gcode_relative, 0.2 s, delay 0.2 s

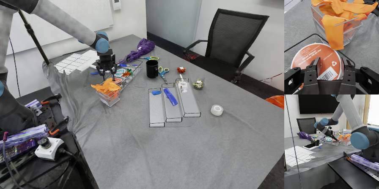R 507 26 69, -31 -71 -64, -94 34 8, 37. Camera 264 -727 611, 40 62 -67, 81 -58 -6

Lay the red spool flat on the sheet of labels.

G91 G1 X-1.4 Y-2.4 Z1.1 A4.3 B-3.4 C0.0 S0.4
